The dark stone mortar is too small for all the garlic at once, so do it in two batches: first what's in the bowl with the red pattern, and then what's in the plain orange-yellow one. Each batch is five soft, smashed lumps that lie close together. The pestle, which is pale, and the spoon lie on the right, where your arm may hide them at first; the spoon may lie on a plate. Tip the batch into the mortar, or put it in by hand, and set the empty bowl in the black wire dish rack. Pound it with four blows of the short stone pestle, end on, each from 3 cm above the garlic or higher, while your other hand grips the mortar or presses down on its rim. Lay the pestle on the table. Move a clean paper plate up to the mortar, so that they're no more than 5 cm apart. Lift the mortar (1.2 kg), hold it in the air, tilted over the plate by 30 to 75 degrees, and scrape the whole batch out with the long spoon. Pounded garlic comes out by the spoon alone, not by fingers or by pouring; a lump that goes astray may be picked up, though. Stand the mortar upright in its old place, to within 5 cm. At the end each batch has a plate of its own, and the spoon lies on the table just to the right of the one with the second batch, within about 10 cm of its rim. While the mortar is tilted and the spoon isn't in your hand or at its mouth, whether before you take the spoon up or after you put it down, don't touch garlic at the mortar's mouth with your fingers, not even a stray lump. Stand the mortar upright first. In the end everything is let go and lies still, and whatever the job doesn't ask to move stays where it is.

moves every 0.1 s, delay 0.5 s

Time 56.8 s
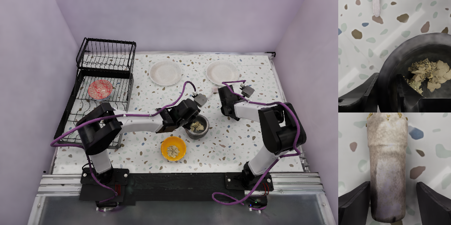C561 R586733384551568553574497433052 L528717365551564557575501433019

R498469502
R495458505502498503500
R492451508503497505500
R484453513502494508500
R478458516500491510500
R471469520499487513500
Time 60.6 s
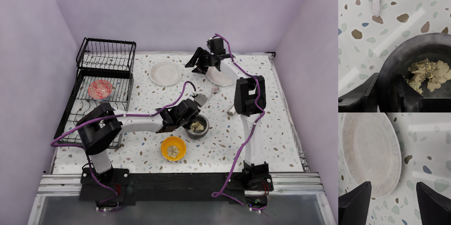C561 R529720442443563553572570495052 L528717365551564557575501433019

R494489503503496507500
R495488501502497506500
R496488501502497506500
R496488501503497506500
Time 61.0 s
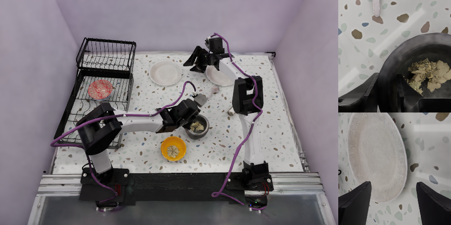C561 R527719445440560553570572499052 L528717365551564557575501433019

R496488501503497506500
R497489502503498505500
R498492502502498503500
R499494501
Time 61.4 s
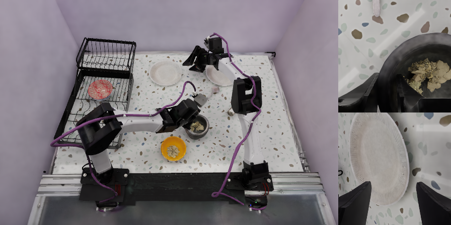C561 R526720446438559553569573500052 L528717365551564557575501433019

R499496500
R499497501
R500497501
R500498502
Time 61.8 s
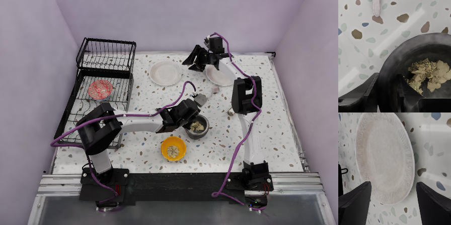C561 R525718446435556552566575502052 L528717365551564557575501433019

R500498501
hold
hold
hold
